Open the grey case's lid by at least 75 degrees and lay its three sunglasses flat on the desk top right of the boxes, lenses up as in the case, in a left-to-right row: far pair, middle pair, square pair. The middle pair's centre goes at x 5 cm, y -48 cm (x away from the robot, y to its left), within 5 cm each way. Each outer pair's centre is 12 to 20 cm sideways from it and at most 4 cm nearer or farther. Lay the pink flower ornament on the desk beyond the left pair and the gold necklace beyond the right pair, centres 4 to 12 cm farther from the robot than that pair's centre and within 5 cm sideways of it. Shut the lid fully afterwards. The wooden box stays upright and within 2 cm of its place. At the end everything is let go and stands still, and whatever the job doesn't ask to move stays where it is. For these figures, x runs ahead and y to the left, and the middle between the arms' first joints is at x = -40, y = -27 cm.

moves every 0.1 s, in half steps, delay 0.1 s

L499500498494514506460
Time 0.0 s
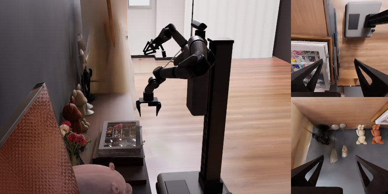C520 R494616762422562492508498400090e582632807 L502682656500600502600499509089e559596604

L499500498487526511460
L501500497485532511460
L497496499485534513475
L497496499485534513490e504464513
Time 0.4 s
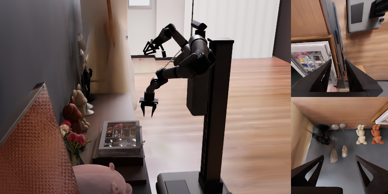C520 R494616762422562492508498400090e582632807 L501683654492599493599507491035e560593605

L499496498485532513500e502462514
L486492496485532518500
L485490499485534520500
L496498499486532515500
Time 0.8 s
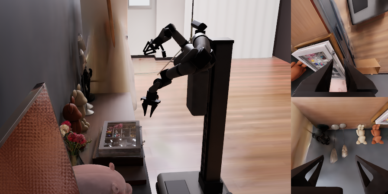C520 R494616762422562492508498400090e582632807 L500682654480597485593514467030e562587607

L497498497485532513500
L492496496484532516500e502472514
L495498497484532516500e501472515
L490494501484534516500
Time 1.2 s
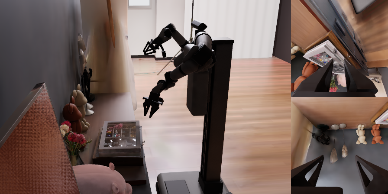C520 R494616762422562492508498400090e582632807 L500682652467592480582517446030e563584609

L488492502486534515500
L496498499486534515500
L497500499485532513500
L496498499485532513500
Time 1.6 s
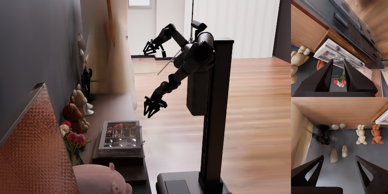C520 R494616762422562492508498400090e582632807 L499681651453586480565518426030e564581610

L494496500484534516500
L498498501483534514500
L496498501485534513500e517506494
L494496502486534515500e522510489
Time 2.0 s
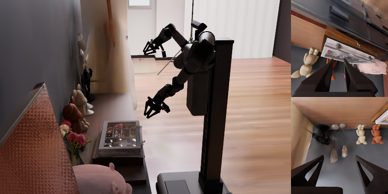C520 R494616762422562492508498400090e582632807 L497681651440578482544514411030e566579611

L502504493487530513500
L504506494485530511500
L503504497485532511500
L496498501485532513500e520510491
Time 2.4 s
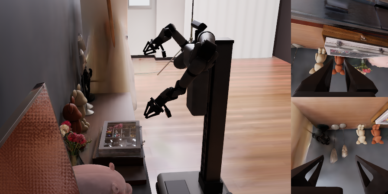C520 R494616762422562492508498400090e582632807 L497680649429570489522507403030e569580610

L496498501485534513500e523514488
L506506494494516506500
L509508495
L509506501
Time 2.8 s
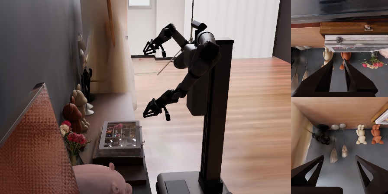C520 R494616762422562492508498400090e582632807 L495679649422563496504499400030e571581609

L507504502
L505504503
L506504504
L505502503
hold
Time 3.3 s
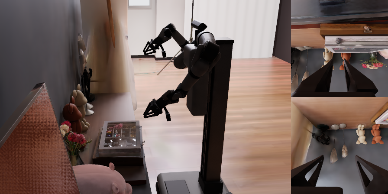C520 R494616762422562492508498400090e582632807 L496680649423563496504499400030e571581609

hold
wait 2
L496530501499500509500
L494554502499502515500
L503564503499502509500
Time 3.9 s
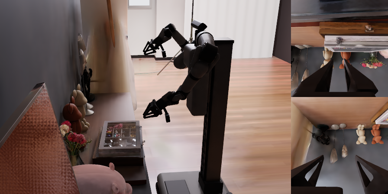C520 R494616762422562492508498400090e582632807 L495682649419559497505500400030e569584608

L502552508500502506500e477560488
L491538505499502509500e489556487
L495538497
L502534493499498503500
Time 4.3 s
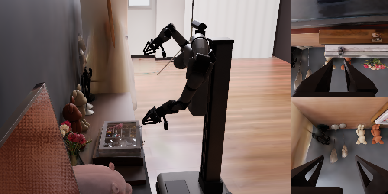C520 R494616762422562492508498400090e582632807 L494691650416554498503500400030e562595607

L495518504
L487508504
L484504501
L481504500
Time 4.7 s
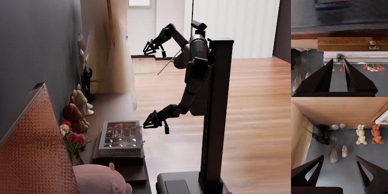C520 R494616762422562492508498400090e582632807 L494696649416553498503500400030e560599607

L485506501e499514498
L487506500e501514497
L491508499
L494508500
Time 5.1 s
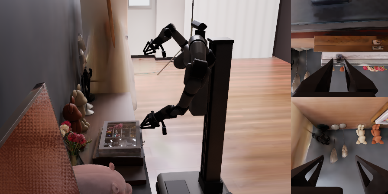C520 R494616762422562492508498400090e582632807 L491696649415553497503500400030e559601606

L492502501
L492500502
L494502502
L494500502
L496500501
L496500501
L496500501
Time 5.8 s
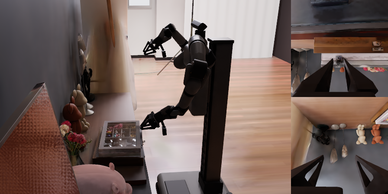C520 R494616762422562492508498400090e582632807 L491697649415553497503500400030e559601606

hold
hold
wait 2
L500500500500500500495
L500500500500500500495
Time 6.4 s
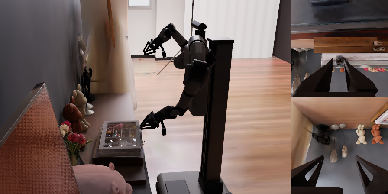C520 R494616762422562492508498400090e582632807 L491697649415553497503500400029e559601607

L500500500500500500492
L500500500500500500492
L500500500500500500492
L500500500500500500492
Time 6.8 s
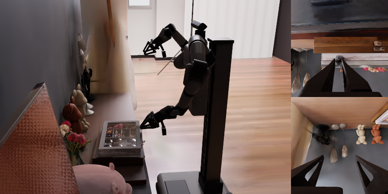C520 R494616762422562492508498400090e582632807 L490697649415553497503500400017e559601607

L500500500500500500493
L501500502500500500494
L501500502500500500495
L501500502500500500495
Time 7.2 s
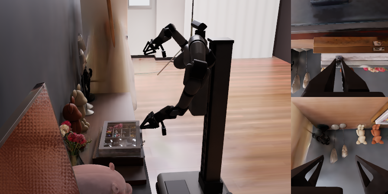C520 R494616762422562492508498400090e582632807 L490697649415553497503500400014e559601607

L501500502500500500506
hold
hold
hold
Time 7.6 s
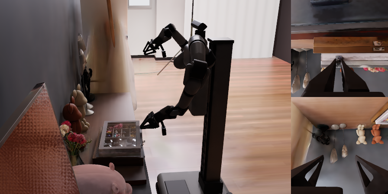C520 R494616762422562492508498400090e582632807 L490697649415553497503500400014e559601606

L498472501499500511500
L496442499500500519500
L487422500499500523500
L479416494499498523500
L472418492499498521500
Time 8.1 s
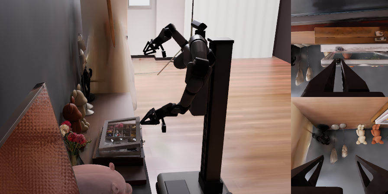C520 R494616762422562492508498400090e582632807 L490689650411545497503499400014e561598606

L470418491500498519500
L466420492500498519500
L464422493500500519500
L458422493499500517500
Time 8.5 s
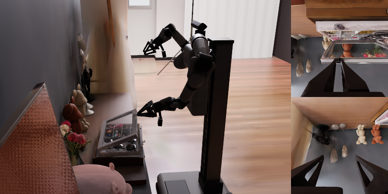C520 R494616762422562492508498400090e582632807 L486676650407535497503500400014e565593606

L451422493499498515500
L449428491499498509500
L449432491499500503500
L445432493500500494500
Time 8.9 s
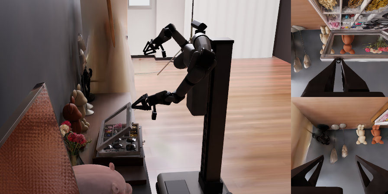C520 R494616762422562492508498400090e582632807 L477665649405531496503499400014e567588607

L443434493501500485500
L463450495500500494500
L484468497
L499486496
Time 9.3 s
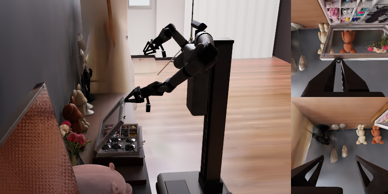C520 R494616762422562492508498400090e582632807 L469656649408539497503499400014e569582608

L499488498
L499488496
L497490497
L497490499
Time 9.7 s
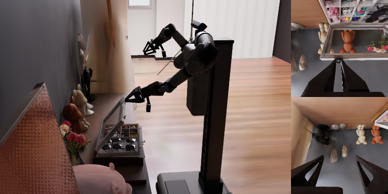C520 R494616762422562492508498400090e582632807 L470656649408538497503499400014e569582608

L497492499
L497494499
hold
hold
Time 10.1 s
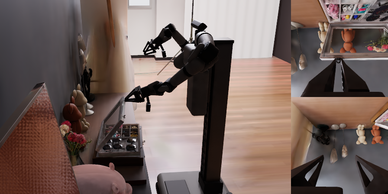C520 R494616762422562492508498400090e582632807 L470655648407537496504499400014e570582608

L483488499501500489500
L468478498501500477500
L458472499501500472500
L458476501501500472500
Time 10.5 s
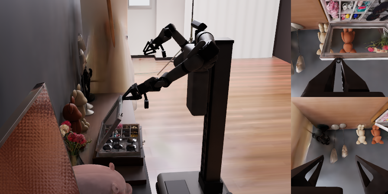C520 R494616762422562492508498400090e582632807 L465652648412547496504499400014e569579609

L454478502501502472500
L453480503501502472500
L453484503501500472500
L451486505501500472500
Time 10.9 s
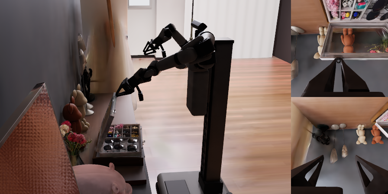C520 R494616762422562492508498400090e582632807 L457648647423563496504500400014e564576611

L471494507501502485500
L473496507500502487500
L472498505501502483500
L468496506502502480500
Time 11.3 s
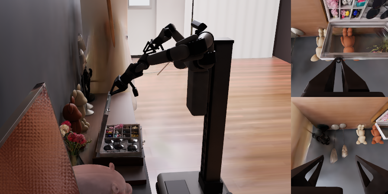C520 R494616762422562492508498400090e582632807 L450646647431572496505499400014e557576613

L484500507503502489500
L488500508501502491500
L487502506501500489500
L485502507501500489500
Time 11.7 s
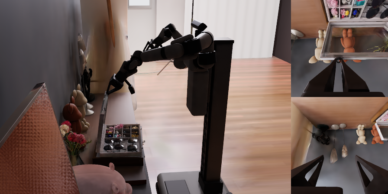C520 R494616762422562492508498400090e582632807 L446645646437577496504499400014e551576615

L488502508501502491500
L490502508502502493500
L490504509502500493500
L492504507502500493500
